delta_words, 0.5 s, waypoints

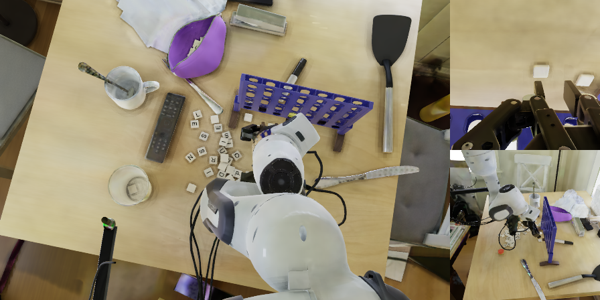R 110 1003 222, 5 89 46, -99 0 11, 28. Camera 1051, 1 99 17, 100 -1 0

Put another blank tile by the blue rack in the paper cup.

R right 8 down 10 near 7 tipnear 1 cw 2 open 1
